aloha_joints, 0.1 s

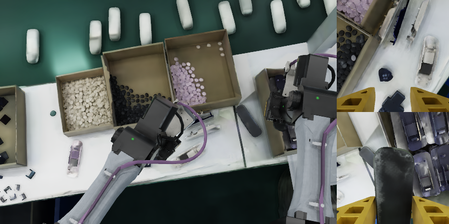R joints -20 98 91 -71 -1 -1, 333 -348 172, 18 -4 -98, -32 -95 -2, 31. L joints -40 109 88 -47 6 16, 328 -68 113, 20 -32 -93, -84 -54 0, 30. Camera 149 -44 1107, 23 -4 -97, -15 -99 0
[-0.692, 1.907, 1.531, -0.825, 0.111, 0.277, 0.32, -0.348, 1.716, 1.582, -1.247, -0.023, -0.024, 0.33]

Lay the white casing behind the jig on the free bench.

[-0.780, 2.077, 1.744, -0.950, 0.013, 0.312, 0.32, -0.416, 1.826, 1.734, -1.339, 0.007, 0.085, 0.21]
